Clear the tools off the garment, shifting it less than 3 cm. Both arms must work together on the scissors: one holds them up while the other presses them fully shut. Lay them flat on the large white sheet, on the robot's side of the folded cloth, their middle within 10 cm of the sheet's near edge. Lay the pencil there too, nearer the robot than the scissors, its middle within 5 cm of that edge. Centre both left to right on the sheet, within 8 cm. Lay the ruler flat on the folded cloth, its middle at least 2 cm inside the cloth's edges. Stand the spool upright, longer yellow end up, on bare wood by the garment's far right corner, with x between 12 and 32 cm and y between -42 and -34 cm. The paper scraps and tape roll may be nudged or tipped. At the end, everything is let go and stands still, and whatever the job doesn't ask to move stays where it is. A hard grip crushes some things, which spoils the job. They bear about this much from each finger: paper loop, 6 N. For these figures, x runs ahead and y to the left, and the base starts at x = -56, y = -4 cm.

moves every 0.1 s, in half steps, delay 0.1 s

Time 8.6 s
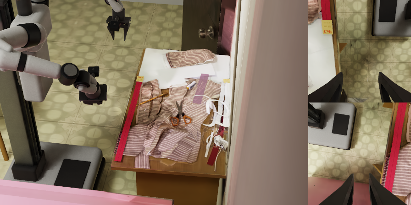C540 R452816626499591542600500503019e368736602 L469817739499599483401501513048e400739797

B519505500
B519505500
B519505500
B518505500
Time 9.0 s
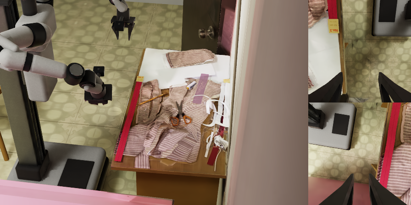C540 R457816626499591542600500503019e373736603 L473816740499599483401501513048e405739797

B518505500
B518505500
B519505500
B519505500
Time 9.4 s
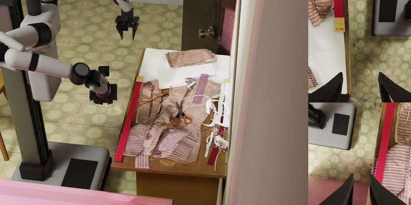C540 R461816626499591542600500503019e378736603 L478816740499599483401501513048e410739797

B519505500
B519505500
B519505500
B519505500
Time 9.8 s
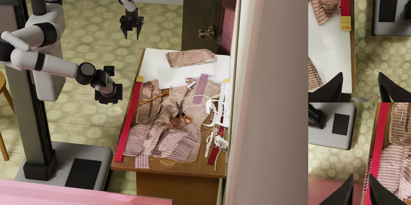C540 R466816627499591542600500503019e383736603 L483816740499599483401501513048e415739798

B519505500
B518505500
B518505500
B518505500
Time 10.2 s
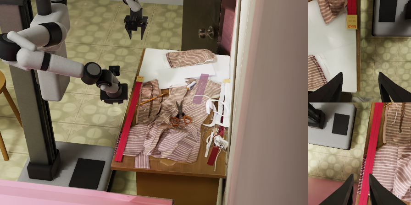C540 R471816627499591542600500503019e388736604 L488816741499599483401501513048e420739798

B519505500
B519505500
B519506500
B519506500
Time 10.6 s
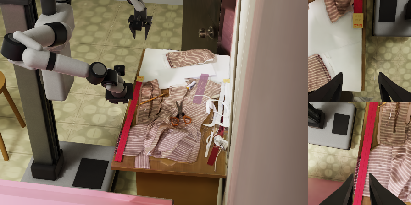C540 R476816627499591542600500503019e393736604 L493816741499599483401501513048e424739798

B519505500
B519505500
B519505500
B518505500
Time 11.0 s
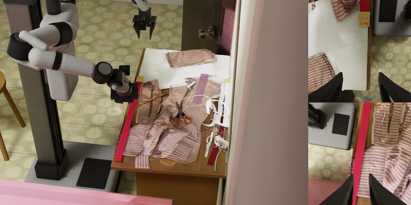C540 R481816628499591542600500503019e397736605 L498816741499599483401501513048e429739799

B518505500
B518505500
B519505500
B519505500
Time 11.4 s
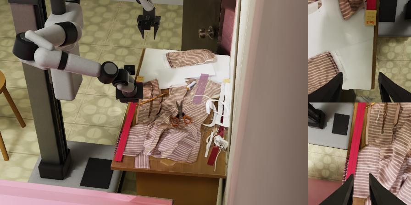C540 R486816628499591542600500503019e402736605 L502816742499599483401501513048e434739799

B519505500
B519505500
B519505500
B519505500
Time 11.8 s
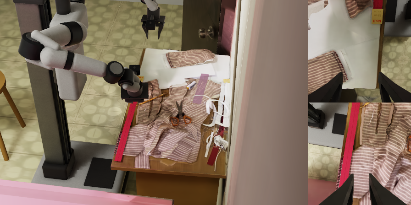C540 R491816628499591542600500503019e407736605 L507816742499599483401501513048e439739799

B519505500
B518505500
B518505500
B518505500
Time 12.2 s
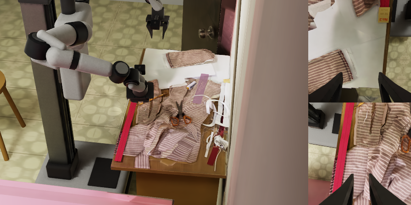C540 R495816629499591542600500503019e412736606 L512816742499599483401501513048e444739800

B519505500
B519505500
B519505500
B519505500
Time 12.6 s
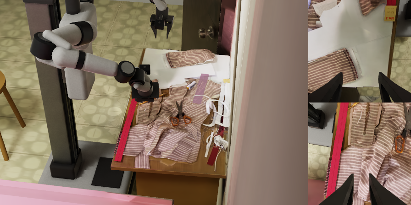C540 R500816629499591542600500503019e417736606 L517816743499599483401501513048e448739800

B519505500
B519505500
B519505500
B518505500
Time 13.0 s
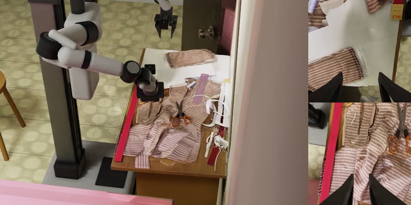C540 R505816629499591542600500503019e422736606 L522816743499599483401501513048e453739800

B514504500
B509503500
hold
hold
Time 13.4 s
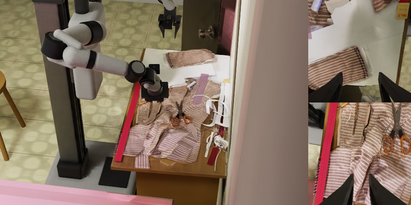C540 R509816630499591542600500503019e425736606 L525816743499599483401501513048e458739800

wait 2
L529518463502502500500
L556538429502504500500
L567550403502508500500
L563552404502508502500
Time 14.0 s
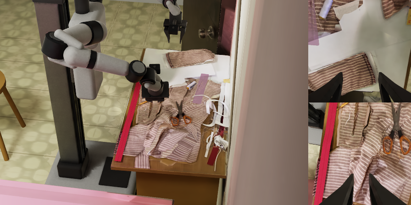C540 R509816630499591542600500503019e426736607 L533821735498599484401500514048e469743797

L568550409502506500500
L565548408502506500500
L563550408502506500500
L561548406502506502500
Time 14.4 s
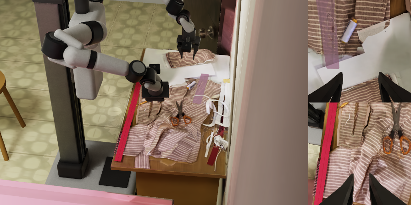C540 R509816630499591542600500503019e426736607 L548831718499599487402501518048e491754785

L561550406502504502500
L561548404502504502500
L532530439
L502508471
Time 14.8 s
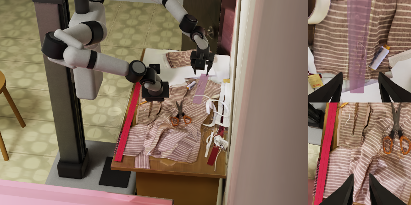C540 R509816630499591542600500503019e426736607 L561840701498599489402500520048e503764769

L495498497
L501498504
L501500506
L501498506
L501498504
L501500506
L501500506
L501500504
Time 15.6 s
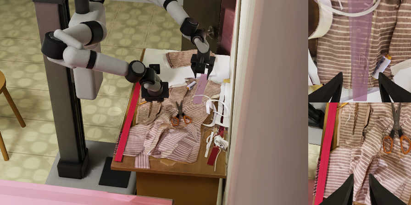C540 R509816630499591542600500503019e425736607 L560841698498599489402500522048e505765765

hold
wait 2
L500518502
L502538502500502500500
L500550502
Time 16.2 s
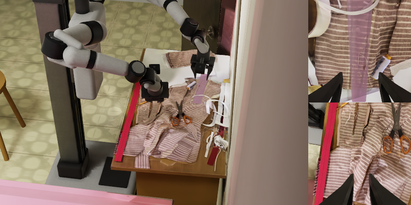C540 R509816630499591542600500503019e425736607 L560843699497599488402499521048e505766766

L502550500
L499548492
L498548486
L495536482
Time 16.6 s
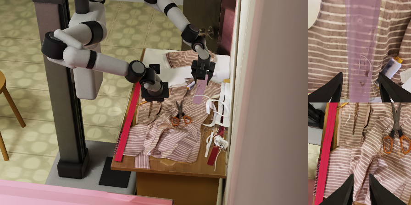C540 R509816630499591542600500503019e425736607 L561853701497599489402499520048e505771766

L496524484
L500510486
L498504488
L496504488500504498475
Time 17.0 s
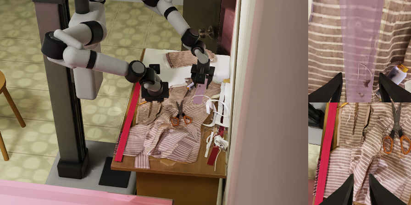C540 R509816630499591542600500503019e425736607 L561856700497599489402499520048e505774765

L496504488500504498475
L494506489500504500487
L494504489500504500488
L495504491498502500488
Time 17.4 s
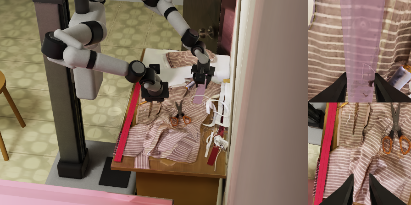C540 R509816630499591542600500503019e425736607 L562856700498599489402500521036e505774764

L495504493498502500488
L497492496506502499490
L496478499512500498490
L495466495516502498490
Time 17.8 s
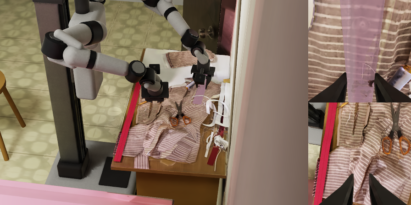C540 R509816630499591542600500503019e425736607 L561856700498600491402500522036e506773763

L501462496516502496490
L507468495509502495490
L507480495
L504490499
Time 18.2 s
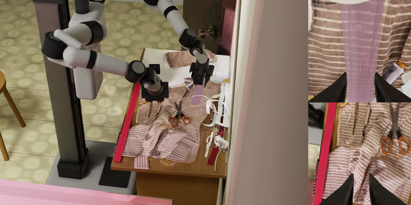C540 R509816630499591542600500503019e425736607 L560852699499600499403499523036e506770760

L504492499
L504490499
L504490499
L504492499
L502494498
L500496498
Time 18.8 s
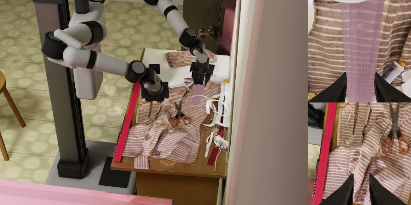C540 R509816630499591542600500503019e425736607 L560852699499600499403499523036e506769761

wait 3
L510494541
L520490580
L523490612
L523490624502492500490
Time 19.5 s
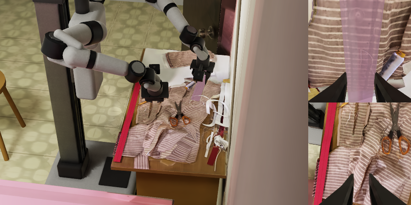C540 R509816629499591542600500502019e425736607 L562850706500600499403500525036e504767765

L504490625500522500490
L490488625500550500490
L481488644502556500490
L475484647502558498490
